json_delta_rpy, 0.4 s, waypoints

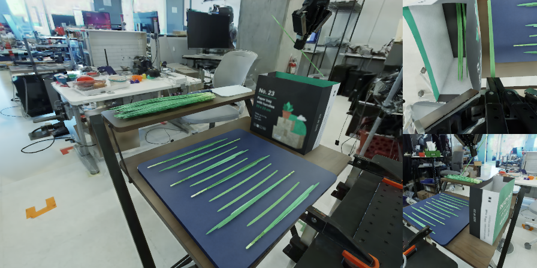R 596 -157 338, 24 -14 -96, 10 99 -12, 5. Camera 290 437 361, 68 -57 -46, -62 -78 4

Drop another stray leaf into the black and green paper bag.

{"arm": {"position": {"x": 15.6, "y": -68.6, "z": -21.9}, "rotation": {"roll": -0.6, "pitch": -6.7, "yaw": 0.7}, "grip": 0.00}}
